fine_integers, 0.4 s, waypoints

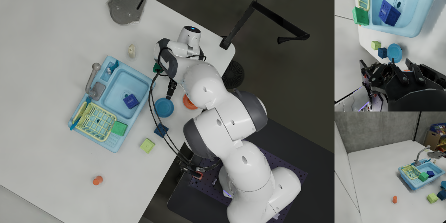R 438 -190 94, -10 70 -71, 15 -70 -70, 47. Camera 391 -66 1319, 1 -4 -100, -88 -48 1
43751,-19047,9445,-23536,-2215,441,4665

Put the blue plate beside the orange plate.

44136,-19011,7921,-22653,-1836,852,4683
